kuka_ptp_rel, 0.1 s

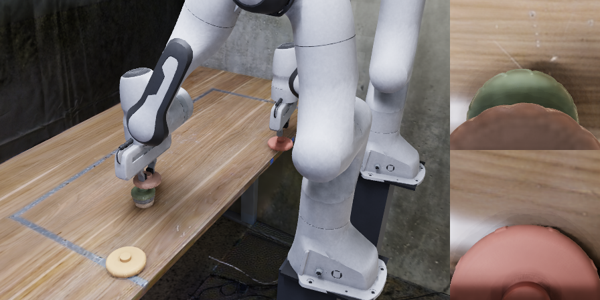R joints 8 1 0 -172 0 173 45, 302 -211 68, 0 0 -100, 13 -99 0, 52. L joints 0 13 3 -142 -2 154 47, 480 279 107, 1 0 -100, 6 -100 0, 21. Camera -216 1042 757, 44 -75 -50, -86 -51 0

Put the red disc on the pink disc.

R: PTP_REL {A1 -0.13, A2 0.55, A3 0.11, A4 0.24, A5 0.33, A6 0.19, A7 -0.34}
R: GRIP(44.9)
L: PTP_REL {A1 0.00, A2 0.33, A3 0.01, A4 0.26, A5 -0.05, A6 0.07, A7 0.04}
L: GRIP(16.4)
